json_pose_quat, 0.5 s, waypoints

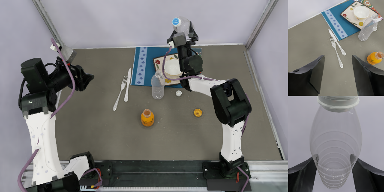R 543 -127 347, 82 12 56, -14 -91 40, 62. L 293 264 359, 79 -53 -31, -56 -83 0, 53. Camera -162 10 959, 50 5 -86, 1 -100 -5
{"right": {"position": [0.543, -0.127, 0.347], "rotation": [0.155, 0.442, 0.149, 0.871], "gripper": 0.062}, "left": {"position": [0.293, 0.264, 0.359], "rotation": [0.169, 0.773, -0.235, 0.564], "gripper": 0.053}}

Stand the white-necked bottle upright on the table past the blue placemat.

{"right": {"position": [0.568, -0.259, 0.253], "rotation": [0.090, 0.595, 0.042, 0.798], "gripper": 0.022}, "left": {"position": [0.287, 0.266, 0.341], "rotation": [0.248, 0.722, -0.290, 0.578]}}
